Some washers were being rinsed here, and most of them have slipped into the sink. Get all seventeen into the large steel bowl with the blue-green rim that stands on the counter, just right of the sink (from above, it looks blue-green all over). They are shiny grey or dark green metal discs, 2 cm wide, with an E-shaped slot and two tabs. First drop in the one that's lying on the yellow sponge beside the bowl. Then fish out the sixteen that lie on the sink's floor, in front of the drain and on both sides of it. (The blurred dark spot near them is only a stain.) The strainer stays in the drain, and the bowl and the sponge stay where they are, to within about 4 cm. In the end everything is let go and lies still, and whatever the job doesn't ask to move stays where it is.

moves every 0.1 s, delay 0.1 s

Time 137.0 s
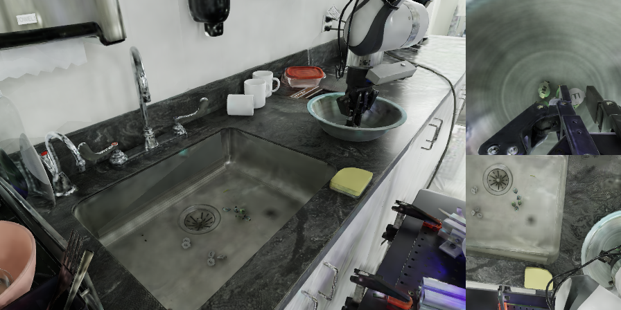C531 R585601449502600498411501454021e615460365

R499506508
R499505508
R499505508
R500505507
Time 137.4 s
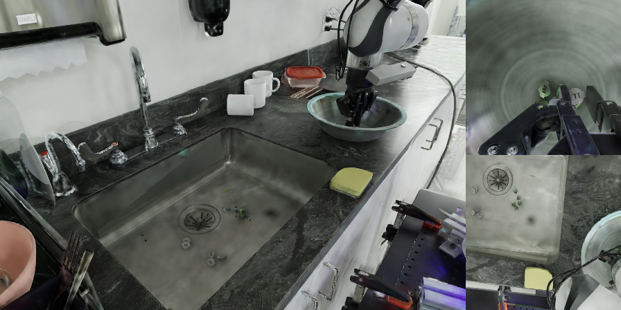C531 R584601449501600499412500453021e615460366

R500504505
R499502503
R498500502
R498499501
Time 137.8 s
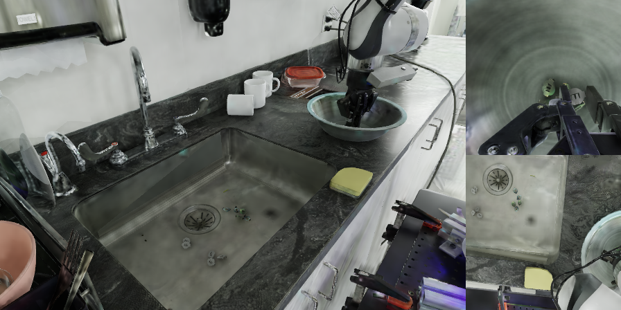C531 R585603451500600500412500452021e614461367

R498498501
R499498501
R499499500
hold
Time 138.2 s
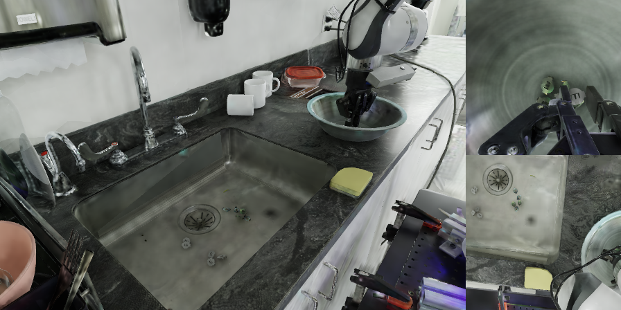C531 R584602451500600500412500452021e614461367

hold
hold
R501495499499501500519
R501490499499501500519
R493467494499503500519
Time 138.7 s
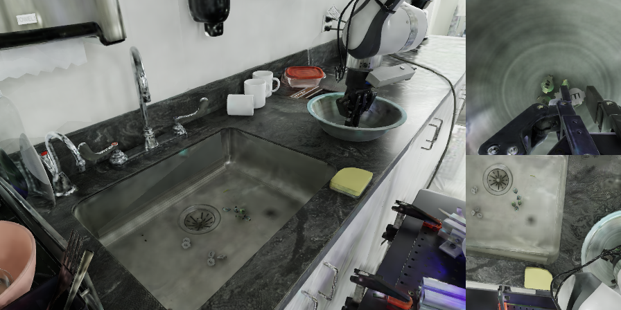C531 R584602451500600500412500452025e614461367

R486445489499504500511
R470434478500505500500
R459431468501505499500
R457447463501505498500
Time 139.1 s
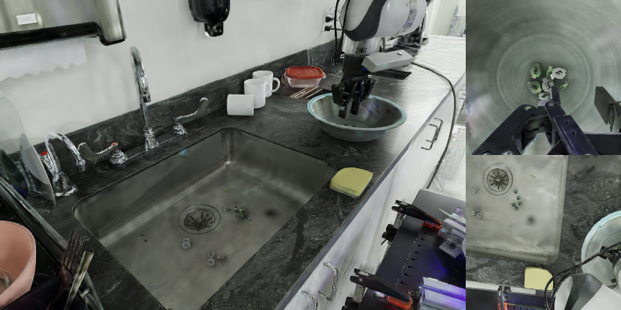C531 R577588449498600499411498455040e618459360

R459464463501505497500
R464480466501506497500
R467490469500506497500
R468496470500506497500
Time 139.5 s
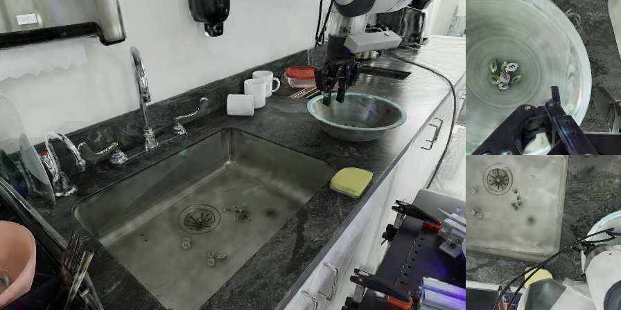C531 R562579439498600499409498458040e620457352

R467498470500506497500
R465500471500507497500
R463502471500507498500
R462505472500507498500
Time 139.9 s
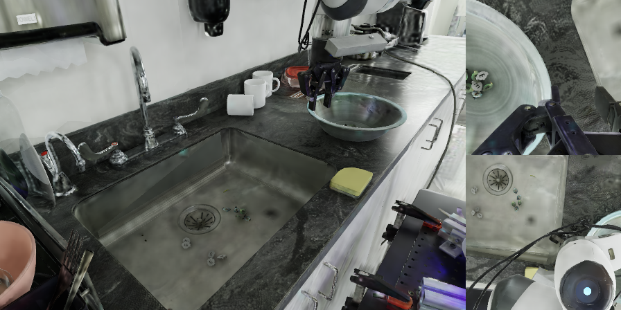C531 R553579432499600500408499462040e619457351

R461507473500507498500
R459510474500507499500
R458512476500507499500
R457514477500507500500
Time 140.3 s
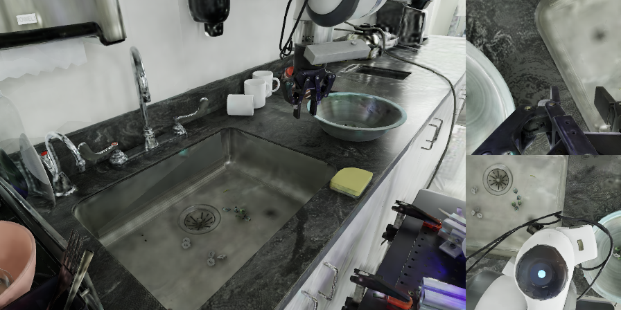C531 R540581422500600500406500466040e615458352

R457516477500507500500
R457517477500507500500
R457518477500507500500
R456519477501507500500
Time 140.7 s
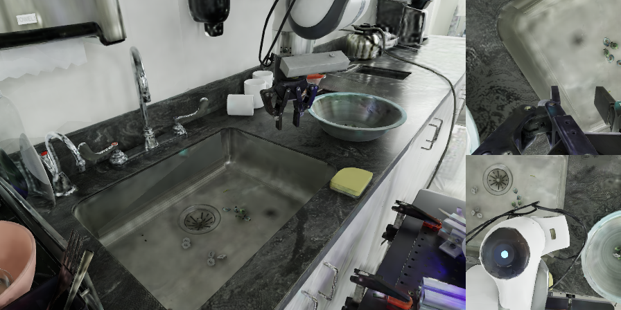C531 R530585416500600499405500470040e610459354

R456519478501507500500
R457520478501507499500
R458521479501507499500
R459522481502507499500
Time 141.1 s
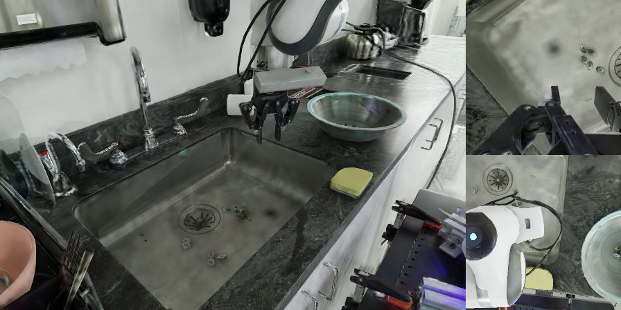C531 R517590408499600498403499475040e603461357

R459523482502506499500
R460524482503506499500
R459525482503506499500
R460526482503506498500
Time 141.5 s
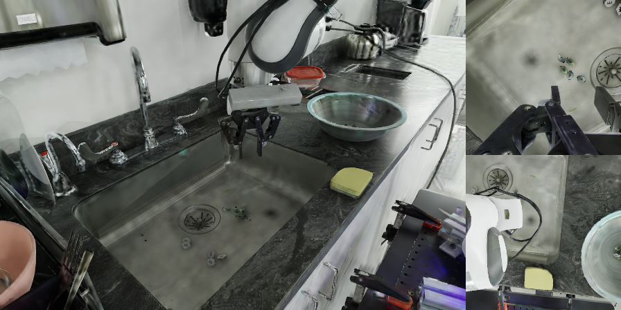C531 R506596400499600497402498480040e595464361

R460526482503506498500
R459527483503506499500
R459528483503505499500
R460529483503505499500
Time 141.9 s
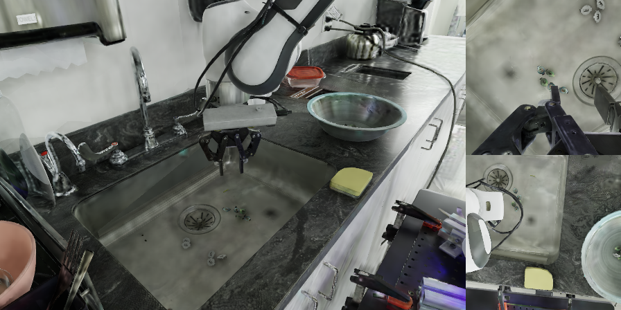C531 R495603393500600497401499485040e586469364

R460530483503505499500
R461532484503506499500
R461533485503506499500
R462534486504506499500
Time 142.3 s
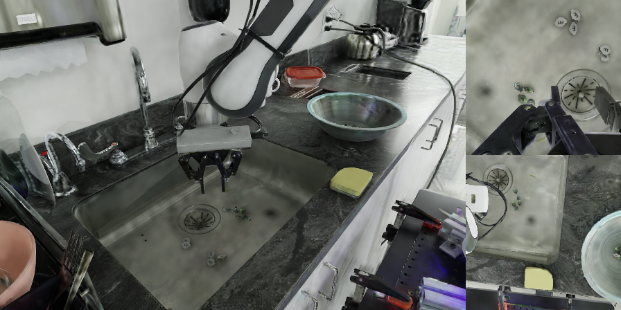C531 R483611386500600496400499490040e576477365

R463535487504505499500
R464538488505505499500
R465540489505505499500
R470544492505505500500
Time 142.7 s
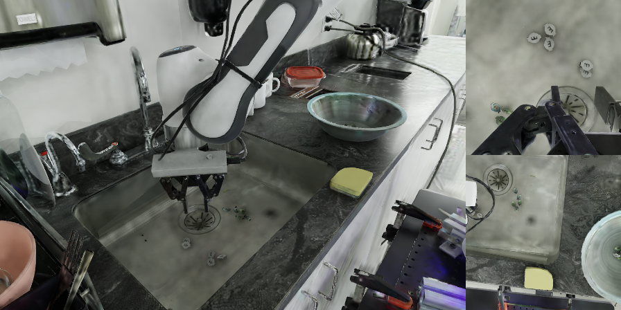C531 R474621379500600496400500495040e567485366

R475544495505505500500
R482535500505504500500
R488531504505503500500
R492527506505502500500
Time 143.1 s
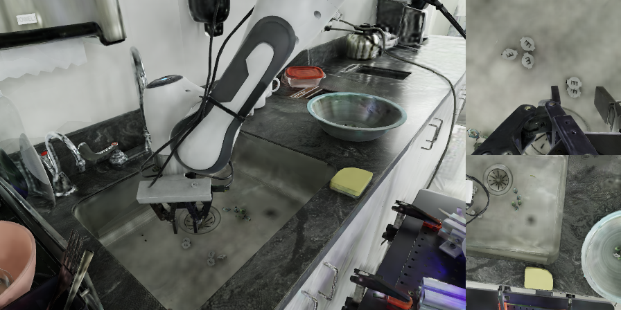C531 R469632376500600495400500499040e560494366

R495524506505501500500
R497521506505500499500
R497518505505500499500
R497515504505500500500
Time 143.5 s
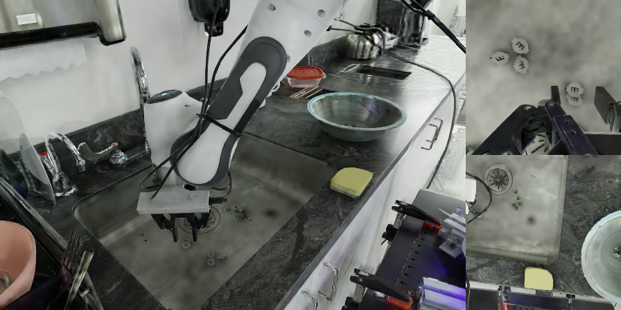C531 R468638377500600495400500500040e557498366

R497513504505500500500
R498510504505500500500
R498510504505500500500
R498510504505500500500
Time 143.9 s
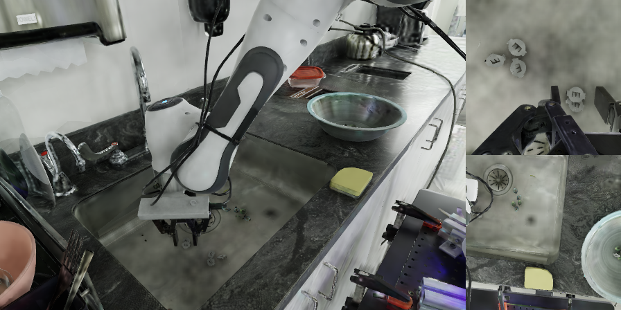C531 R468641377500600495400500500040e556500367

R498510504505500500500
R499508504505500500500
R499506504505500500500
R499504504506500499500
